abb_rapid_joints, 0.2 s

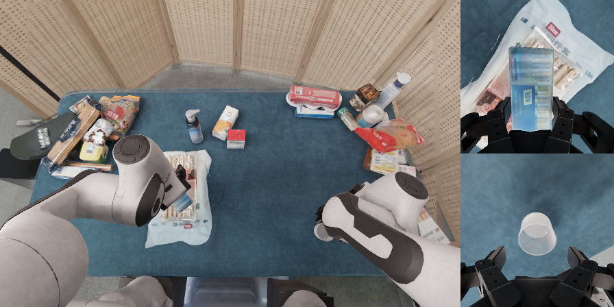R joints 0 -15 -19 -170 0 142 -27, 252 -314 82, -20 16 -97, -59 -81 -1, 80. L joints -1 -18 -11 -167 -7 149 82, 330 192 125, 0 0 -100, -74 67 0, 52. Camera 162 -15 888, 37 4 -93, 8 -100 -1
T_ROB_R: MoveAbsJ [-0.4,-14.6,-19.4,-170.0,-0.3,142.1,-27.5], vmax, fine, tool0;
T_ROB_R: g_MoveTo 79.5;
T_ROB_L: MoveAbsJ [-0.5,-18.4,-10.9,-167.2,-7.2,148.7,82.4], vmax, fine, tool0;
T_ROB_L: g_MoveTo 51.7;

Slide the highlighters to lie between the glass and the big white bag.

T_ROB_R: MoveAbsJ [-3.5,-17.5,-19.8,-168.9,-3.4,138.4,-26.9], vmax, fine, tool0;
T_ROB_L: g_MoveTo 11.7;
